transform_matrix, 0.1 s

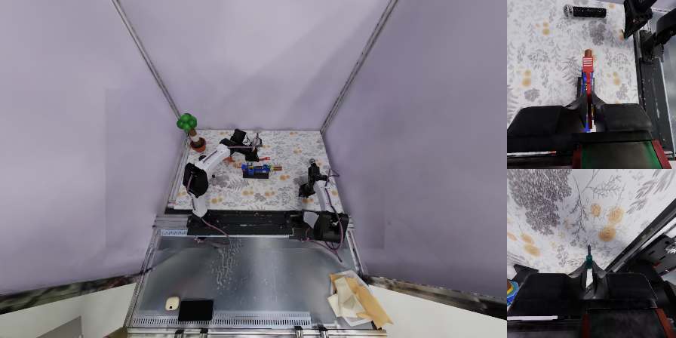R 162 -311 65, 12 -10 -99, -92 -39 -7, 11. L 343 -29 197, -2 -86 -51, -99 -5 12, 7. Camera -175 -4 972, 50 0 -87, 1 -100 0
right matrix: 0.375 -0.920 0.115 0.162 -0.917 -0.386 -0.099 -0.311 0.135 -0.069 -0.988 0.065; gripper: 0.011
left matrix: 0.128 -0.992 -0.018 0.343 -0.505 -0.049 -0.862 -0.029 0.854 0.119 -0.507 0.197; gripper: 0.007

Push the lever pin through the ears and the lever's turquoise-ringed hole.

right matrix: 0.537 -0.823 0.185 0.185 -0.839 -0.545 0.008 -0.265 0.094 -0.160 -0.983 0.081; gripper: 0.000
left matrix: -0.020 -1.000 -0.021 0.346 -0.527 0.028 -0.849 -0.047 0.850 -0.006 -0.528 0.172; gripper: 0.000
